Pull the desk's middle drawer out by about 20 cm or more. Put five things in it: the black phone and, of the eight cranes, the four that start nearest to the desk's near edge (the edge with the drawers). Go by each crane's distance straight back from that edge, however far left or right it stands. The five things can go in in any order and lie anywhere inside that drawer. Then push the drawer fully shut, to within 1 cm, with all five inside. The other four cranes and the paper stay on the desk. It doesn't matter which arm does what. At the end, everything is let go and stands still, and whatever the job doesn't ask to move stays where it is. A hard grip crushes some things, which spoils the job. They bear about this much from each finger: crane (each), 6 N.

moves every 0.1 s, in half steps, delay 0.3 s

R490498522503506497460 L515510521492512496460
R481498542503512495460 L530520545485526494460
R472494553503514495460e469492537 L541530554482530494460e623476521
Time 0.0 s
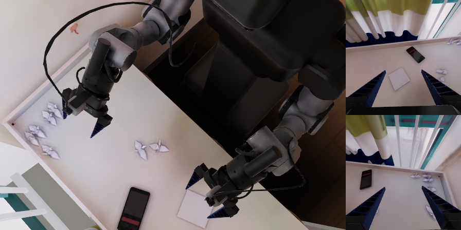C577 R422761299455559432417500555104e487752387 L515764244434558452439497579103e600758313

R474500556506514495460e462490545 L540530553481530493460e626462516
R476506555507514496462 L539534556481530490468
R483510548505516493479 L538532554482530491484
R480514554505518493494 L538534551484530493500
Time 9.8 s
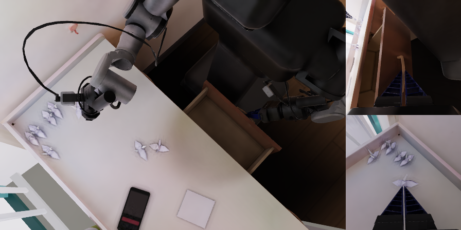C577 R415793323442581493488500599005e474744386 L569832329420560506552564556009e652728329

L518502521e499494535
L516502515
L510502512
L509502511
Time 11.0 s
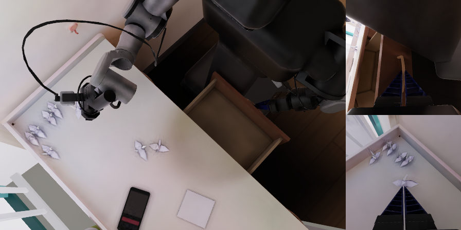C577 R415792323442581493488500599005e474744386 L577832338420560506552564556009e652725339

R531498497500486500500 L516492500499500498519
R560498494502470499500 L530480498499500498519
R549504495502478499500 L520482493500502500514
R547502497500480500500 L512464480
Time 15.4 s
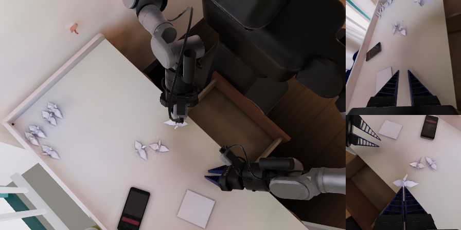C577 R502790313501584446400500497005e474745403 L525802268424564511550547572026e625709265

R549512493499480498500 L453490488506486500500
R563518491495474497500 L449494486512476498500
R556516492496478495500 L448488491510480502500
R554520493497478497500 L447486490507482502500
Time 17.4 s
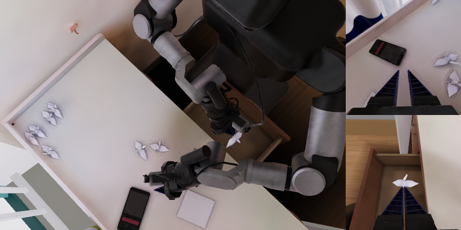C577 R555811303549577458435500424005e483749383 L479803257435573479482512598026e585729267

R529566512505500503500 L446488498508480501500
R518544511 L463488497504488502500
R515534508504500502500 L469488497504490502500
R512536505e514500488 L468490496506488500500
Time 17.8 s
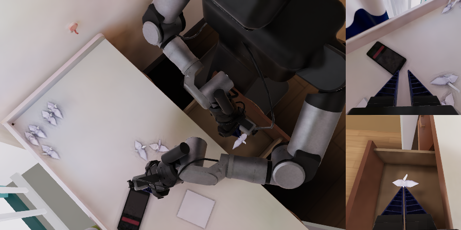C577 R562823303548579461438500422005e490751381 L469803257440576475467505594026e573730272

R515534508503500503500 L466488500504490502500
R509528508 L475488498503492503500
R512520505 L479488500503494503500
R508520506 L479488500501496502500
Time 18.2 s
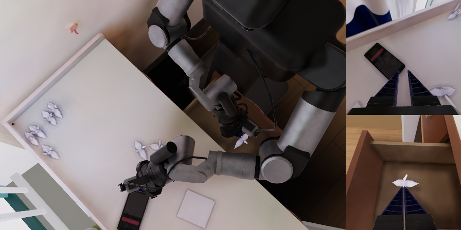C577 R564830304547580463438500422005e494752380 L464803257443578473459502591026e566730275

R507516505 L480488501501496502500
R508514506501498502500e504496489 L483488501501496502500
R510514505e504496486 L483490501501496502500
R507514502 L482490500503496503500
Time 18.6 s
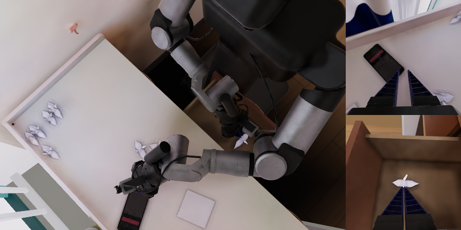C577 R565834305546581463437500422005e496753379 L461803256445578471455501589026e562730277

R505512503 L484490500
R505506503 L487488500
R505502503 L488488505
R505502503 L488488505
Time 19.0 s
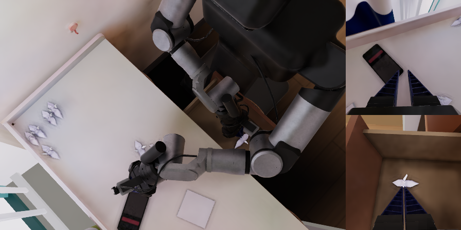C577 R566837305546581464438500422005e497752377 L460803256446579471452500588026e559729279

R505502503 L490488503
R505502503 L490488503
L491492502
L496496501
hold
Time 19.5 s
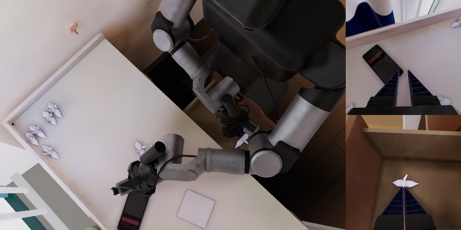C577 R566837305546581464438500422005e497752377 L459802256446579471452499588026e559729279

hold
hold
hold
R500500500501502502515 L491514492500500500474
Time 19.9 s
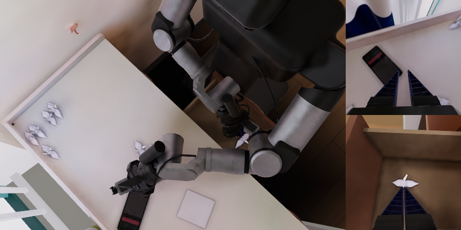C577 R567837306546581464438500422005e497752377 L458801256445578471452499588026e558729279

R500500500501502502515 L483528486500500500474
R495480504502500499509 L487534485500500497487
R488462508 L491534487
R474446506498504501500 L495530491
R468438509498508501500 L499528496
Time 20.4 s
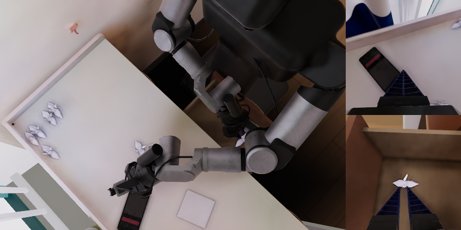C577 R567837306546582464438501422019e497752378 L456805255445578471453499588000e555729281

R462436511501512502500 L518516493
R459438511501516502500 L532504488
R462442508501516502500 L539504488
R457448511503518500500e468490522 L538504489
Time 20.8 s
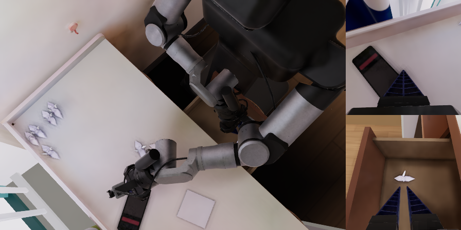C577 R562826309544582463435501424019e490751381 L455810254445579471453499588000e552729285

R449450511501520502500e465490524 L540504485
R449456511500516503500 L537502485
R451460513501522502500 L538504483e538498473
R438466516504530502500 L543502479e542496472
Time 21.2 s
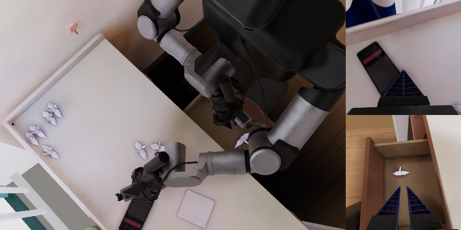C577 R553816312539583460426502433019e484750387 L462811251445579471453499588000e560732280

R457476511504522502500 L535504483
R455480512503522503500 L516488497
R442478518503528503500 L503468503
R449484514503522503500 L497470500
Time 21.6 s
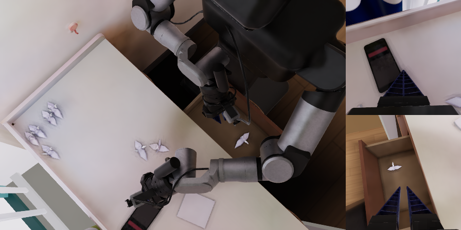C577 R542809315531585457416502446019e480749393 L470810247445578471452499588000e567731275

R451482513501522502500 L498472494500486503500
R437478519504528502500 L498470488500472503500
R448484516504522502500 L495476497498480501500
R452482512503520503500 L504488489498480501500
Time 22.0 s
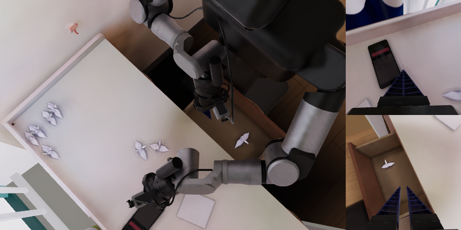C577 R533805318522586454409502460019e478748398 L471806246446579470451499587000e569730273

R448484516503524503500 L515496477498476501500
R449482514503522503500e504500526 L516500479498478501500
R471490509501514502500e506502516 L511502488500488500500
R475490505501512502500 L511504488500490500500
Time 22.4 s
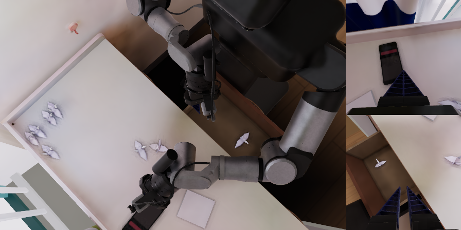C577 R522802322514588454403502475019e476747403 L471801243451577460436499577000e568731274

R472490508501512502500 L513504484500488500500
R471490506501512502500 L512506487500488500500
R477494507501510502500 L509504489500490500500
R480494504501508502500 L508504494502492499500
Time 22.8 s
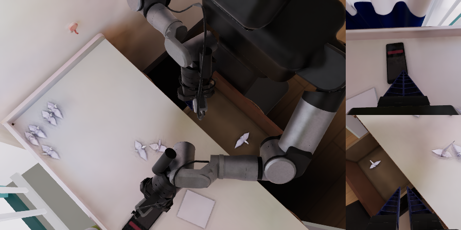C577 R516800324508589454401501485019e476747406 L473801239455577454428499570000e567731275

R481494506501508502500 L508504494500494500500
R483494504500508500500 L506502492500494500500
R483496504500508500500 L506502495500494500500
R484494503500508503500 L508502494500494500500
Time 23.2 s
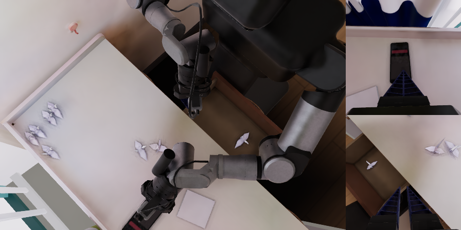C577 R512798325505589455400501491019e476746407 L475802237458577451424499565000e567732275

R487494503 L505502496
R493496501 L503504497
R496500501 L503502497
R494500500
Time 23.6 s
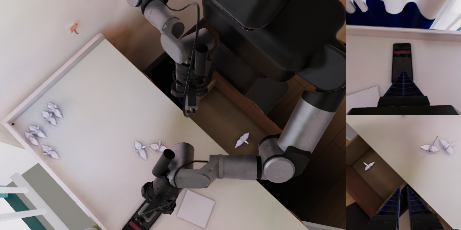C577 R510798326503589455400500495019e475746408 L476802236459576450421499562000e567732276

R496498501
R496498501
hold
hold
hold
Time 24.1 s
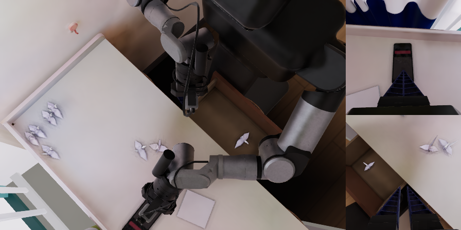C577 R510798326502589455400500495019e475746408 L476802236459576450421499562000e567732276

hold
R489502493500502500500e499500498
R458506478500508503500e496498495
R414510460499516508500e494496492
R373510446498524513500e491496489
R337508441495532512500e490494488
R307502449495538512500e487492488
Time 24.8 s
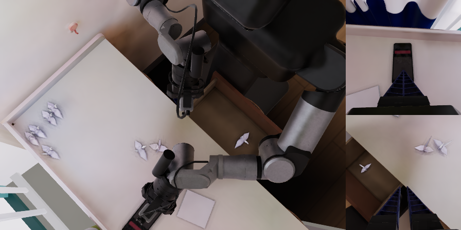C577 R503798323499589455400498500019e475746408 L476802236459576450421499562000e567732276

R283494464493542511500e486490486
R273488483491546508500e486490486
R272486510491548505500e486490486
R285484531490548501500e486490486
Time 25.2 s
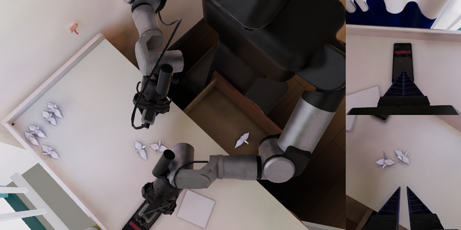C577 R468799313480587454403490523019e473744405 L476802236459576450421499562000e567732276

R305486548489548496500e487490488
R332490561489544493500e488490489
R364496565489538493500e491492492
R397500558489530493500e493494495
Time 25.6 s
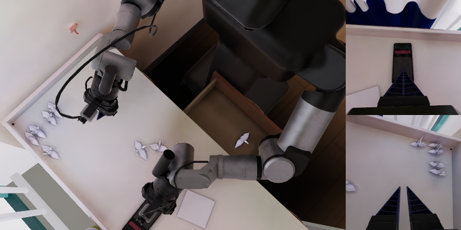C577 R422796316463583458417490555019e470742403 L476802236459576450421499562000e567732276

R430504544490522495500e496496495
R461504525493514495500e497498497
R488504508e499500496
hold
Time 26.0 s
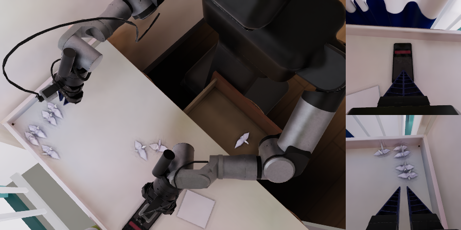C577 R396795329456582463433498574019e468741402 L476802236459576450421499562000e567732276

R500500494
R502500496
R502500496
R502500496
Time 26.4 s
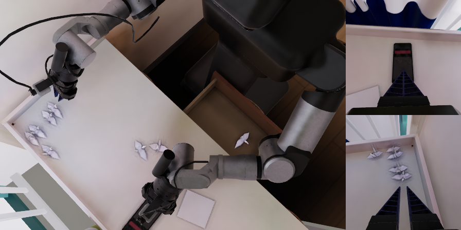C577 R392796332456582463437500577019e468741402 L476802236459576450421499562000e567732276

hold
hold
hold
hold
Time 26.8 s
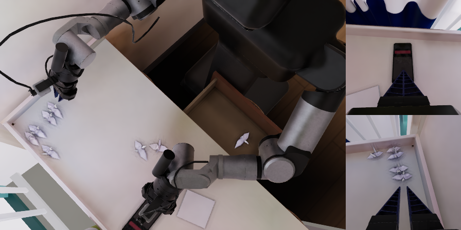C577 R392796331456582463436501577019e468740401 L476802236459576450421499562000e567732276

R491520492 L494510490500500500540
R481538484 L488520479500500500540
R489530491 L488512486500500500540
R491524492 L490512488500500500540
R485526489 L484514487500502500540
R488528489 L488516486500500500538
R493518495 L492508491500500500522
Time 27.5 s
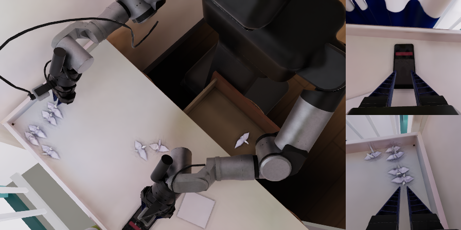C577 R390801329456581462436501577019e467740398 L475805232460577450421499561051e564731277

R499508498 L492508494500500500508
L488508495
L490510495
L492508494
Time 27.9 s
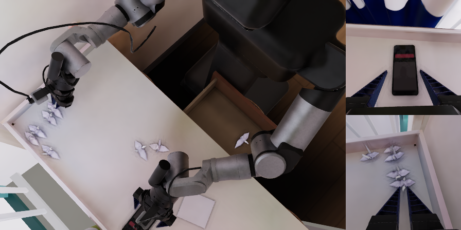C577 R388805327456581462436501577019e466739394 L474808230460577450421499562096e561731279

L492508496
L490508498
L490508495
L495502497
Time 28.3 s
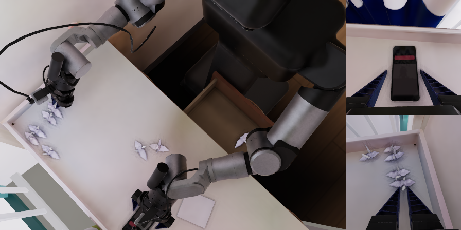C577 R388805327456581463436501577019e466739394 L472810228460577450421499561096e558730280

hold
L496498501
hold
hold
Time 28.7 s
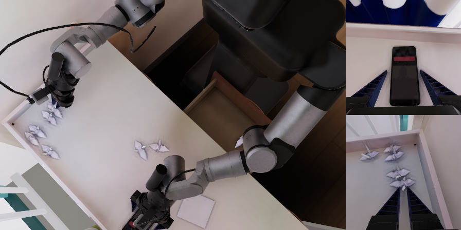C577 R388805327456582463436501577019e466739394 L472811228460577450421499562096e555730282

L495498504
L497498503
hold
hold
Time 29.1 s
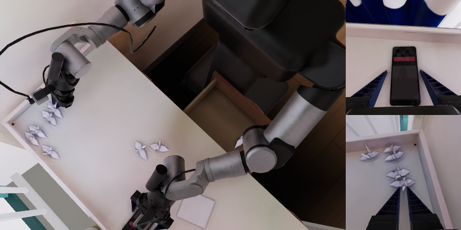C577 R388805327456582463436501577019e466739394 L472811227460577450421499562096e555730282

hold
R500500500500500500487 L500500500500500500460
R500500500500500500487 L500500500500500500460
R500500500500500500494 L500500500500500500460
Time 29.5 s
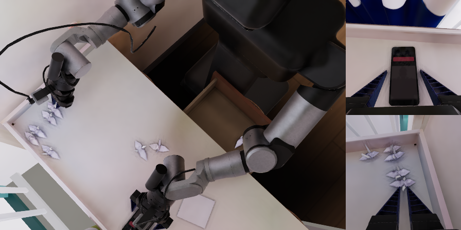C577 R388805327456582463436501577019e466739394 L471811228460577450421499562096e555730282

L500500500500500500460
L500500500500500500460
L500500500500500500460
hold
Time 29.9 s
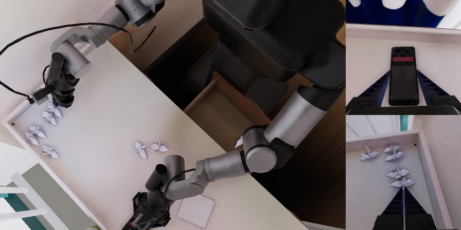C577 R388805327456582463436501577005e466739394 L471811228460577450421499562075e555730282

hold
R503488503 L501488502
R507476505 L504476505
R510438512 L513442515
R514408520 L522414526
R505434512 L508440519
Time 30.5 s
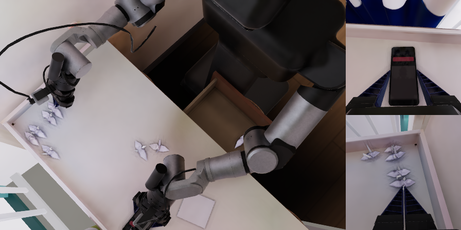C577 R388804327456582463436501577005e466739395 L472810228460577450421499561075e557730281

R500478503 L496480511
R501502504
hold
hold
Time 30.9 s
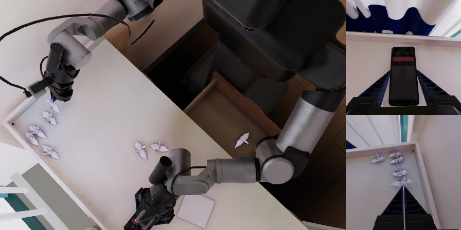C577 R390791329456581462436500577005e465738399 L474798231460577450421499562075e565729274

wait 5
L519500523500516497490
L540500544502534496490
L530502532502524496490
L525500536502522496490
L536498548502534496490
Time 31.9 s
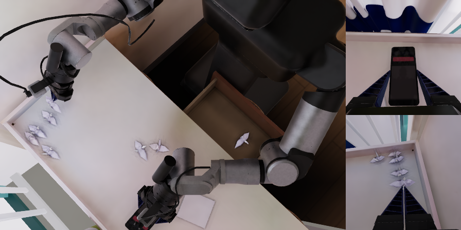C577 R391791329456582463436501577005e465738399 L477798234457577454426499568075e569729273

L530504532500522497490
L530502535500522497490
L537498550502534496490
L551502554503538495490
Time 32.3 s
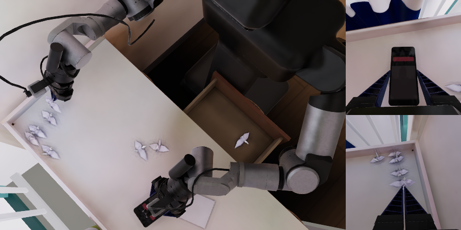C577 R391791329456582463436501577005e465738400 L484798241451579463441501580075e582729268

L546502558503538495490e558488491
L548504556503538495490e553488494
L545502556505538496490
L545500553502536496490
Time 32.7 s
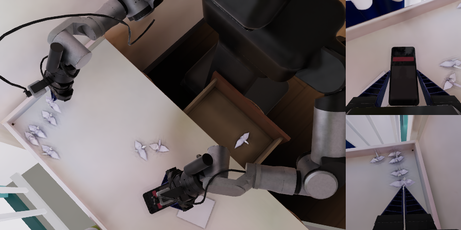C577 R390791329456582463436501577005e465738400 L493798251447581477461501592075e592726265

L546504558503536495490
L548506559503534497490
L547506555501530502490
L540508550503524500490
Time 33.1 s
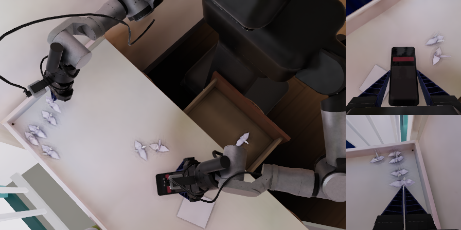C577 R390791329456582463436501577005e465738400 L503798263446584494488500599075e602721263

L540508550503524500490
L542506553501526504490
L548510559503524503490e543496511
L546510561504524505490e540496513
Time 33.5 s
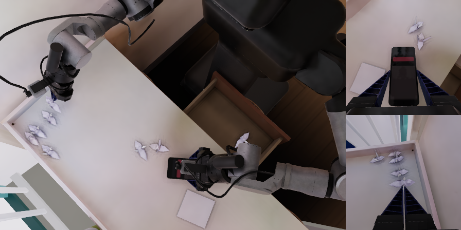C577 R390791329456582463436501577005e465738400 L512799273445584506509499600075e610717262

L545508559502524506490
L546510558503524503490
L547512562504526505490
L545512559504524505490
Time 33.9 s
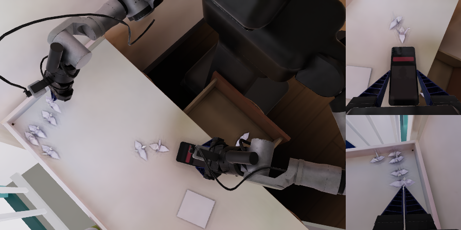C577 R390791329456582463436501577005e465738400 L521801285445582517527499596075e617715264

L548514559503524503490
L527506538503514503490
L528508536504514502490
L536512548501522504490
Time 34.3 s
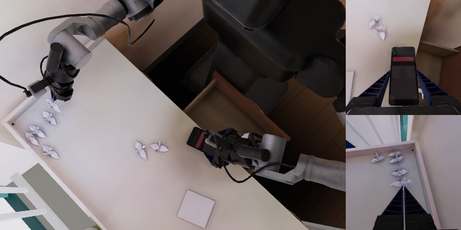C577 R390791329456582463436501577005e465738400 L530803296446579528545499589075e622712265

L544516558503524503490
L538524557504524505490
L532536554503524503490
L526534543501520502490
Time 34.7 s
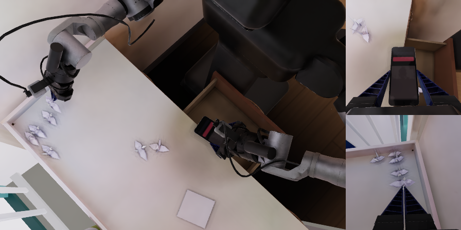C577 R390791329456582463436501577005e465738400 L537805305449578537557499582075e624711266

L514544535501508502490e500540518
L505560530e502556527
L506566532
L503542519
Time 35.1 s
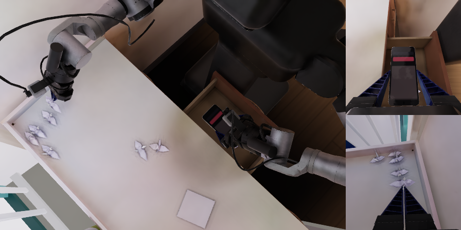C577 R390791329456582463436501577005e465738400 L543811315453576545569500573075e624715267

L501546517
L494560518
L500568521
L500546513
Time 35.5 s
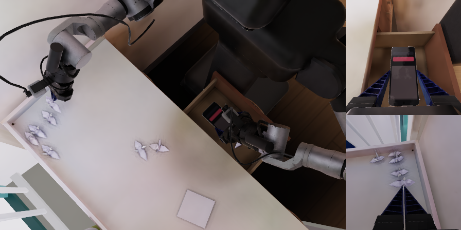C577 R390791329456582463436501577005e465738400 L544822320453576545569500573075e623724271

L499538511500500497490
L498538513
L498534513
L499528508
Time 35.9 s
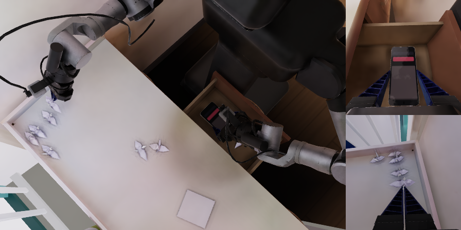C577 R390791329456582463436501577005e465738400 L543833323453576545569499573075e619731274

L496522508
L497518505
L498516504
L498514504
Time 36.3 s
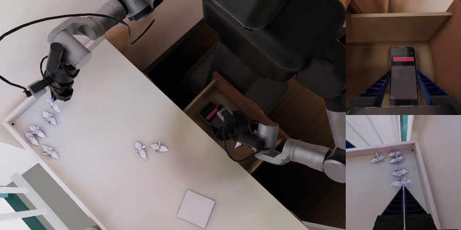C577 R390791329456582463436501577005e465738400 L542839325453576545568499573075e616735276

L498512507
L498512507
L500512506
L500508503e485500494
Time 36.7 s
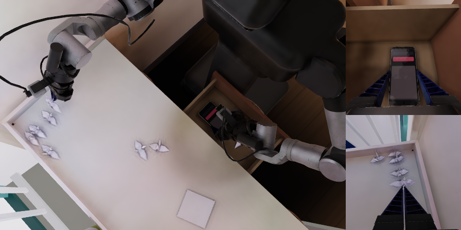C577 R390791329456582463436501577005e465738400 L542842326454576545568499573075e614737277

L497502503e489498493
hold
hold
hold
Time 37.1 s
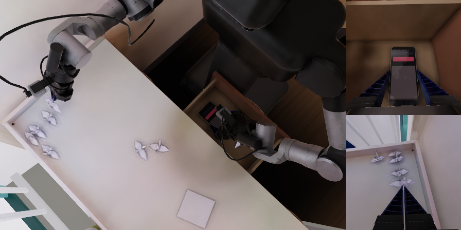C577 R390791329456582463436501577005e465738400 L542843326453576545568499573075e613737277

hold
hold
hold
hold
hold
